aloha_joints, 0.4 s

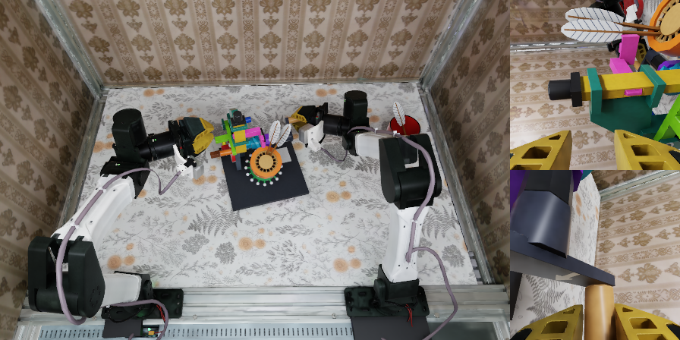R joints 5 122 72 25 -56 -94, 491 -101 127, 39 89 -24, 37 9 93, 18. L joints -10 75 49 11 57 104, 339 123 278, 41 -90 -15, -6 14 -99, 26. Camera -161 0 965, 50 2 -87, 0 -100 -2
[-0.169, 1.312, 0.855, 0.188, 1.002, 1.816, 0.28, 0.090, 2.121, 1.249, 0.441, -0.984, -1.638, 0.19]

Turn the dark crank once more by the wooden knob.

[-0.169, 1.312, 0.855, 0.188, 1.002, 1.816, 0.28, 0.088, 2.142, 1.171, 0.498, -0.978, -1.641, 0.16]
